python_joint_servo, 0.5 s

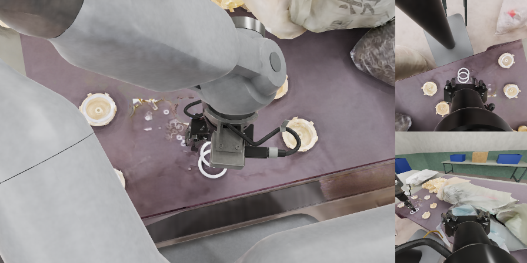R joints -131 51 109 124 49 -35 -53, 300 -428 234, 73 34 -59, 41 -91 -2, 88. L joints 125 75 -72 -121 8 -9 41, 290 48 20, 0 0 -100, 31 95 0, 59. Camera 49 193 844, 32 -14 -94, -25 -97 6
right.servo_j([-2.284, 0.891, 1.896, 2.156, 0.862, -0.607, -0.922])
right.gripper.move(0.088)
left.servo_j([2.190, 1.313, -1.258, -2.116, 0.134, -0.158, 0.724])
left.gripper.move(0.059)

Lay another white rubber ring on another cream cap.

left.servo_j([2.239, 1.289, -1.281, -2.104, 0.164, -0.156, 0.755])
left.gripper.move(0.045)
